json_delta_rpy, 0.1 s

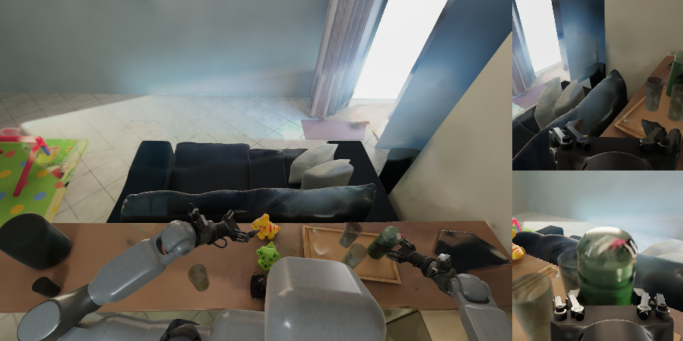R 447 -463 158, 71 53 -46, 60 -80 0, 68. L 398 85 307, 55 -72 -42, -80 -60 0, 88. Camera -48 57 1104, 66 3 -75, 8 -100 3

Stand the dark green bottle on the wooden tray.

{"right": {"position": {"x": -0.1, "y": -0.1, "z": -3.3}, "grip": 0.30}, "left": {"grip": 1.00}}
